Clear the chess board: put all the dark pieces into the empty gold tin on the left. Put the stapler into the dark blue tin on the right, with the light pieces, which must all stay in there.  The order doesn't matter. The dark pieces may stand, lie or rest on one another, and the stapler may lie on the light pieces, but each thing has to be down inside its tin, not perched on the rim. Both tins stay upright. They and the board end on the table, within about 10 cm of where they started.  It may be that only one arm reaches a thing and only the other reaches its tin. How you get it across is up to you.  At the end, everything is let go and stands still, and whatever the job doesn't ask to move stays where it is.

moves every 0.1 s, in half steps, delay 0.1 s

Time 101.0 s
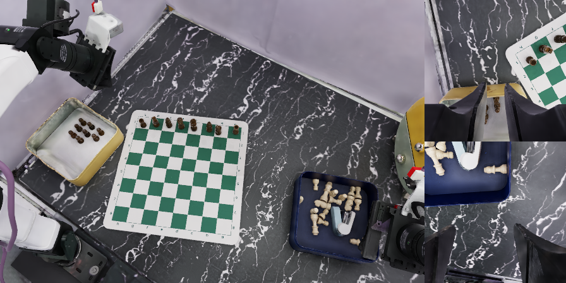C566 R578654262508595531597500474070 L437652358536582545578500437023

L671504537496506505500
L673506514496506505500
L674508500496508505500
L678506485499508503500
L684504479506508501500
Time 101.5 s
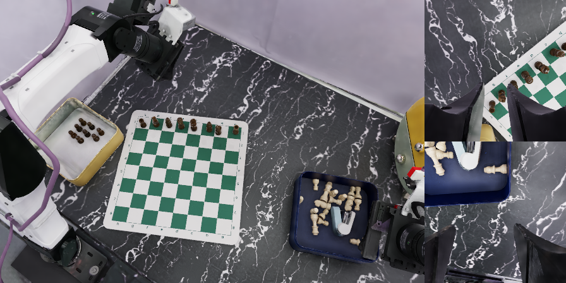C566 R578654262508595531597500474070 L473651362543582539568500426027

L678538454504508502500
L669570434502508503500
L641598420499508506500
L620612420499508506500
L574608441498502508500
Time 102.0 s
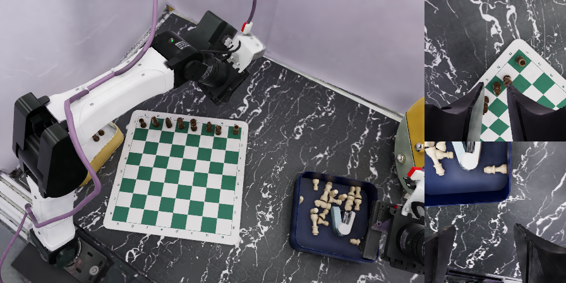C566 R578654262508595531597500474070 L509660345549582530554499416027

L542596466500498507500
L519564493502494503500
L509544506503492501500
L509528511503492501500
L508524509503492501500
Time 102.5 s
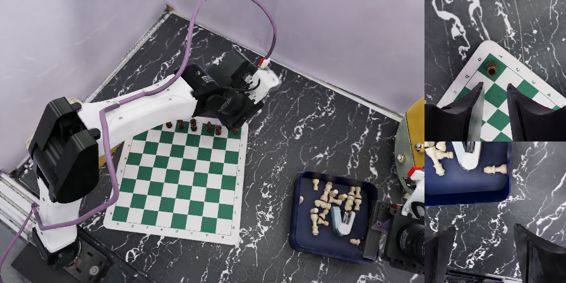C566 R578654262508595531597500474070 L514670339548583527552498414027

L505522508502494503500
L503524508502494503500
L502524506502494506500
L502526506502494506500
L500524504502494506500
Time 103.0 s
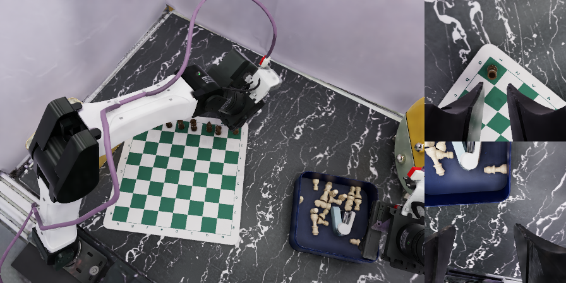C566 R578654262508595531597500474070 L514671340548583528553498415027

L500516504500496504500
L502504503
L503496501
L503494501
L504494500
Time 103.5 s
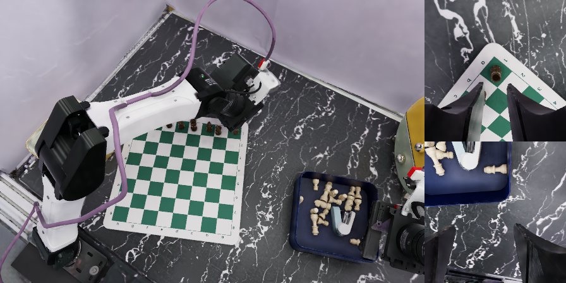C566 R578654262508595531597500474070 L513674341545584529555500416027

L504494500
L504494500
L504494500
L504494500
L504494500
L503494501
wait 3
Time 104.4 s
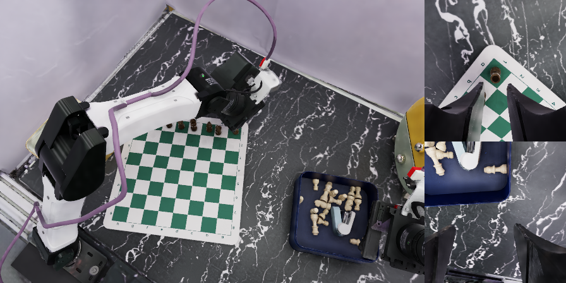C566 R578654262508595531597500474070 L514673341546584530555500416027

hold
L502510503503500498500
L507518507504500495500
L506538506
L500560500500500500500
L492570495
L491570494496500505500
L491552494
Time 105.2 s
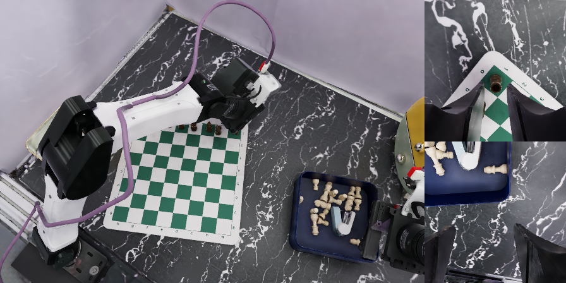C566 R578654262508595531597500474070 L515679342547583531555500416027

L492536495
L493524497
L493520497
L493518497
L492518495
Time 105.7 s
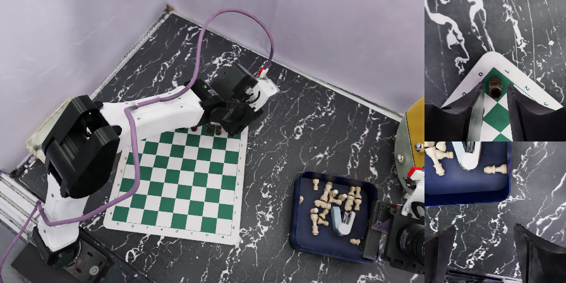C566 R578654262508595531597500474070 L515682341547583531555500416027

L491518494
L492516495
L493510497
hold
hold
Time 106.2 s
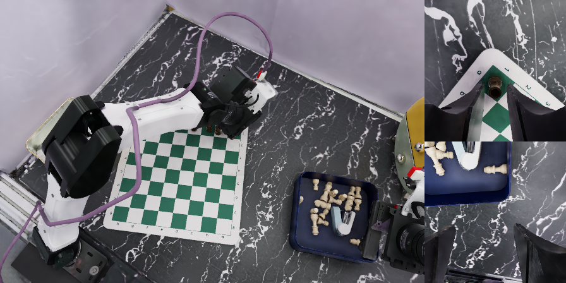C566 R578654262508595531597500474070 L514684341546583530555500416027

hold
hold
hold
L500500500498500501473
L500500500498500501473
L500500500498500501484
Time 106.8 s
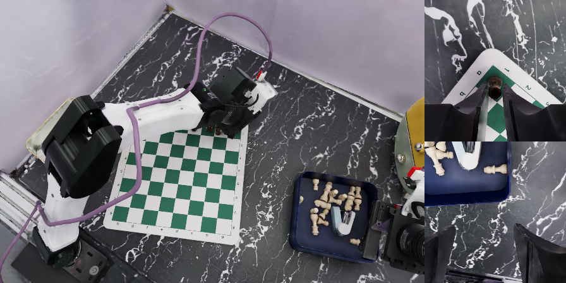C566 R578654262508595531597500474070 L514684341546583530555500416015

L500500500500500500489
L500500500500500500489
L500500500500500500489
L494482494498500504490
L489462490495500508490
L484422494496500505490
L483384504500502500490
L455362519504498495490
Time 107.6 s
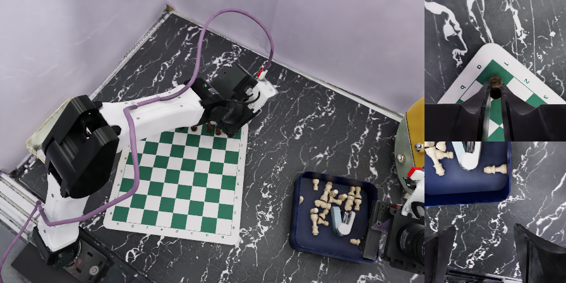C566 R578654262508595531597500474070 L513681340544586528555499416012

L427346531508496490490
L377362542507490488490
L343388549507486488490
L319434533505486492490
L313472516499488498490
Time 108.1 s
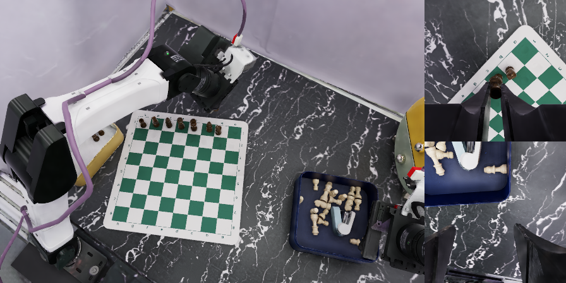C566 R578654262508595531597500474070 L492661349543583535563500422012

L319486500499490498490
L329482496501492494490
L329476486505492492490
L333472482507494493490
L336474470507494493490
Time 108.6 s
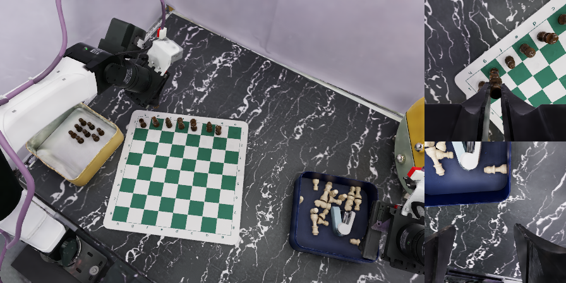C566 R578654262508595531597500474070 L454662350537585538573499432012

L339478461506496494490
L340484451506496494490
L344486446507496496490
L344496446509494496490
L344504451513492499490
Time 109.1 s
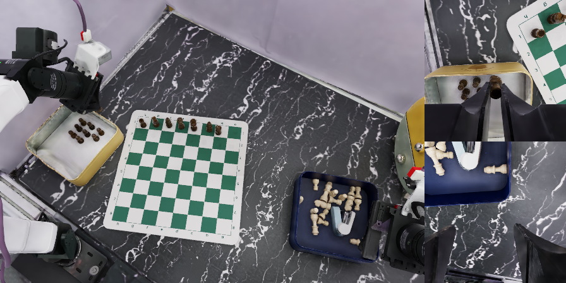C566 R578654262508595531597500474070 L418660345531583546582500443012

L364538455511492498490
L385568458508492497490
L436584467507500496490
L470586483506504494490
L500574496506508494490
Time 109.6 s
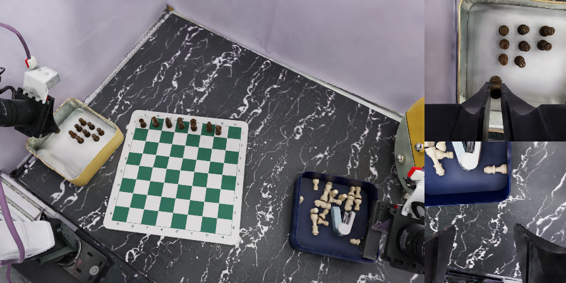C566 R578654262508595531597500474070 L395674335525584548589500454012

L509560499505508492490
L507536503507506496490
L503518505506504498490
L503506505506504498514
L504502502505502497514
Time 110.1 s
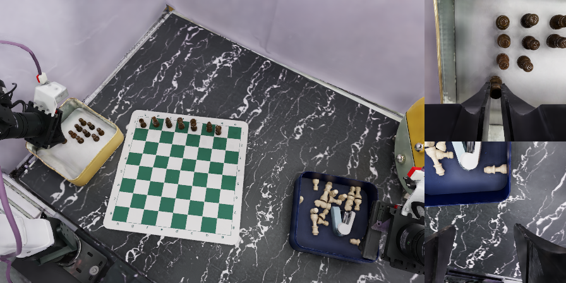C566 R578654262508595531597500474070 L395682334527584547588499452012

L506502498504502495513
L507504496
L507504496
L507504496
L507502496
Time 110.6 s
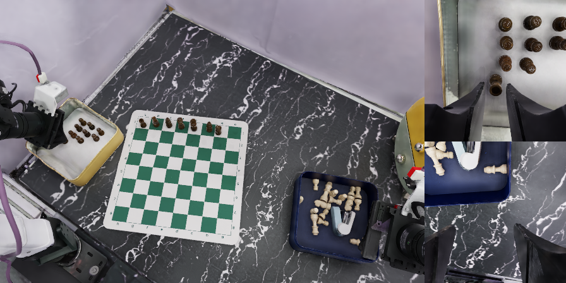C566 R578654262508595531597500474070 L395682335527584548588500452025

L506500498
L504498500
L503496501
L501496502
hold
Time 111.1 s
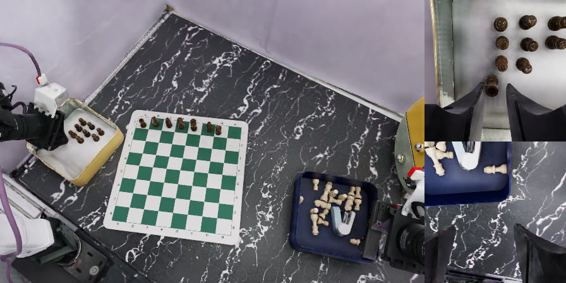C566 R578654262508595531597500474070 L396683334529583548587498451025

hold
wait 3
L502480489494500499500
L509462477489500498500
L507420481491500497500
L503382493496500500500
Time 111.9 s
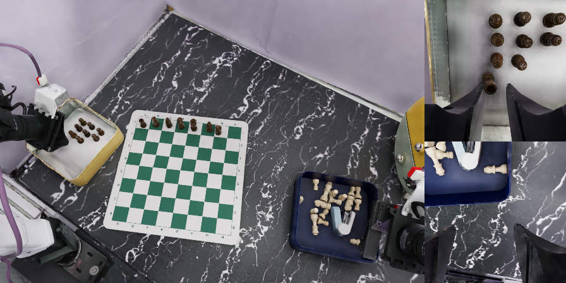C566 R578654262508595531597500474070 L397680332530584545587495451025

L511360528502504503500
L524362549505510504500
L569406570499524503500
L605448582493534500500
L638496580484540501500
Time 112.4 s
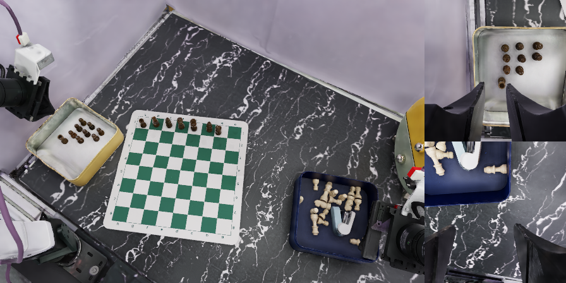C566 R578654262508595531597500474070 L403654346534579551580504441025

L649514575482542502500
L656510564486542504506
L660502556492540505506
L665500538494540506507
L670502524494540506500
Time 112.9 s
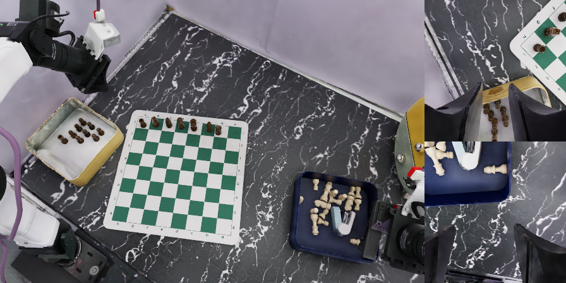C566 R578654262508595531597500474070 L433656359548581534558500418031

L672504501494542506505
L672504489495542508500
L673504474497542507500
L676500467502544506500
L672524446503544505500
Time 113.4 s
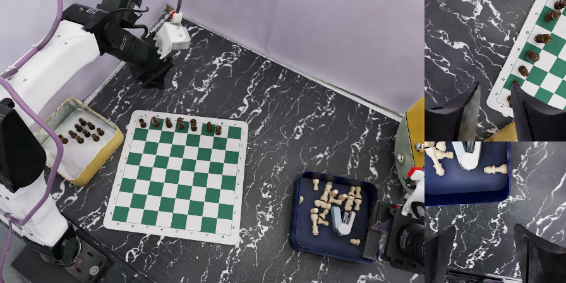C566 R578654262508595531597500474070 L473655358557581515525501403036

L666548429500544504500
L638576415499540506500
L619590418499536506500
L574590441497524507500
L543582460497514507500
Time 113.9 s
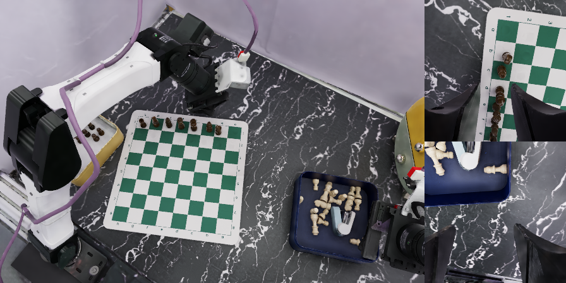C566 R578654262508595531597500474070 L499664343558582499499499400036

L518558484499506506500
L506540498
L507524500
L506520501
L503520498
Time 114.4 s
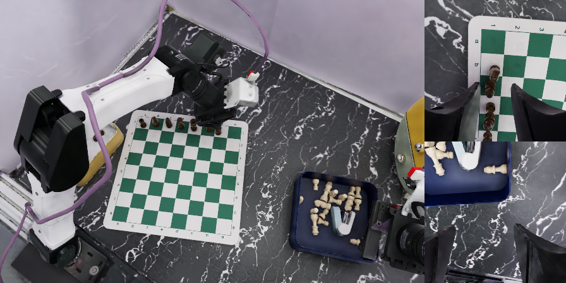C566 R578654262508595531597500474070 L502671339557582496495498400036

L503518498
L502518496
L502518496
L502518499
L500516500
L499510498
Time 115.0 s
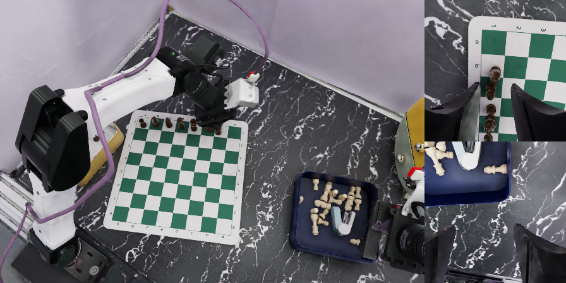C566 R578654262508595531597500474070 L502673339556582495495498400036

hold
hold
L501496502
L499496503
L499496503
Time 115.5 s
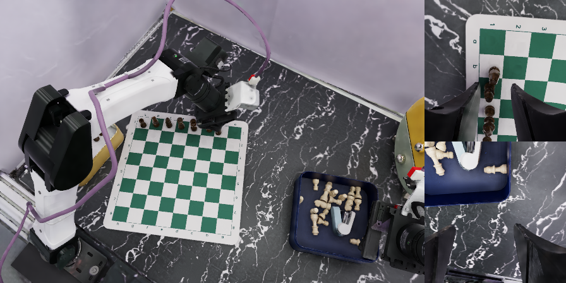C566 R578654262508595531597500474070 L502674339555583495495498400036

L501496502
L501496502
L501496502
L501496502
L501496502
L503502505502500496500
L508510509504500495500
L507526507
L502540503501500497500
L499546498498500501500
L498546497
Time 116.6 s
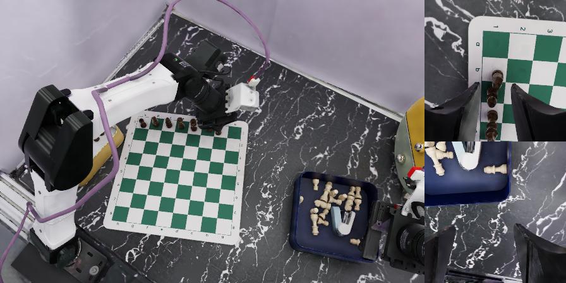C566 R578654262508595531597500474070 L503677340556583497495500400036

L499536498
L498530497497500502500
L499520498
L499516498
L499514498
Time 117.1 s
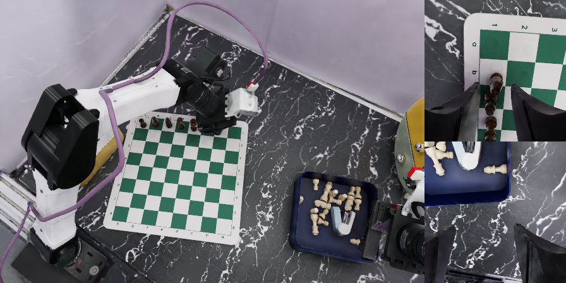C566 R578654262508595531597500474070 L502681339556583496495499400036

L499512498
L499512498
L499508498
hold
hold
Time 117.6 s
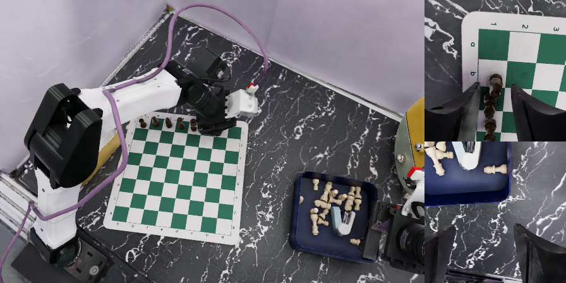C566 R578654262508595531597500474070 L502682339555583496495498400036

hold
L499500498500500500464
L499500498500500500464
L499500498500500500477
L499498498500500500486
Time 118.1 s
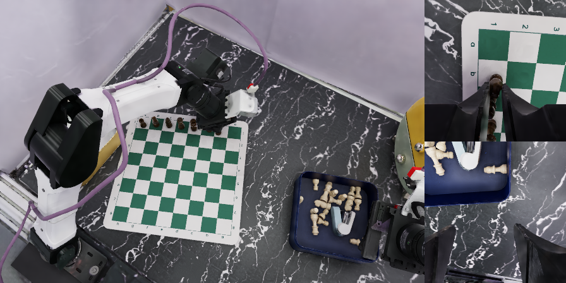C566 R578654262508595531597500474070 L502683339555583496495498400015

L499498498500500500486
L499498498500500500486
L493480493497500502490
L486460485493500504490
L486418490495500503490
L490378495497498502490
L481350519506490494490
L465342534512484490490
L407380536509470492490
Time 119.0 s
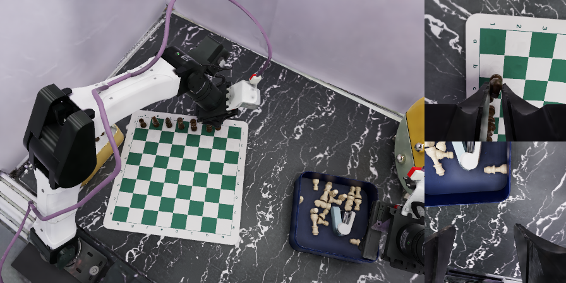C566 R578654262508595531597500474070 L502670340555583496495498400015

L356414546507456496490
L316448540502446499490
L302470533501442502490
L309474521503442501490
L314474515506444498490
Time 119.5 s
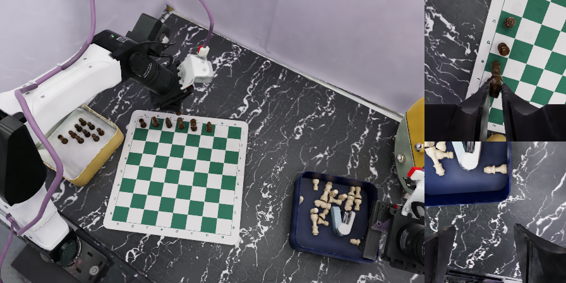C566 R578654262508595531597500474070 L473663345554584509522497402015

L317472504508446497490
L319472496509446499490
L321474480509446499490
L326476470506450498490
L328478459508450497490
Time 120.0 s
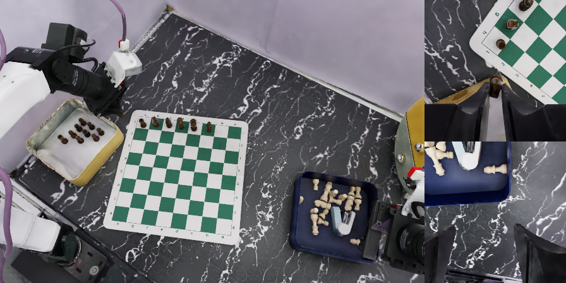C566 R578654262508595531597500474070 L432662342545584530559497420015

L331480452508452497490
L339484449511454498490
L346486457515456497490
L380516468512466497490
L411548477509476496490
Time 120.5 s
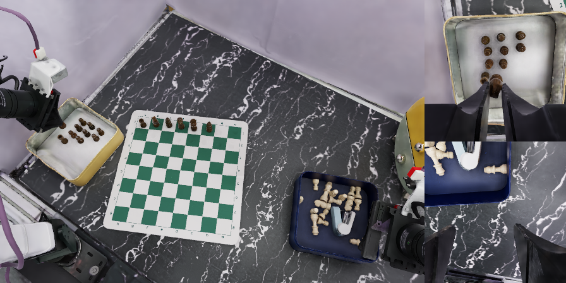C566 R578654262508595531597500474070 L400662335530583547583501444015

L459572488507492496490
L486580497507500496490
L499570503504502495490
L502558506504502495490
L495530510
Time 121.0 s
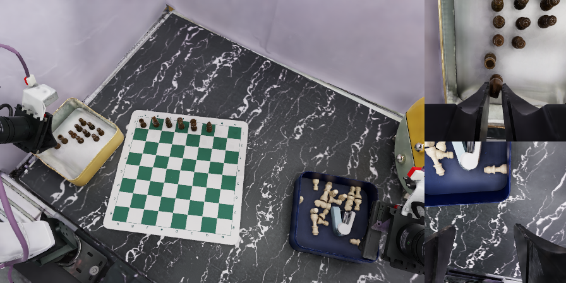C566 R578654262508595531597500474070 L394678328529584546587497451015

L493514512506500501490
L493500512507500500514
L495496510504500500511
L497496507503500498510
L499496506
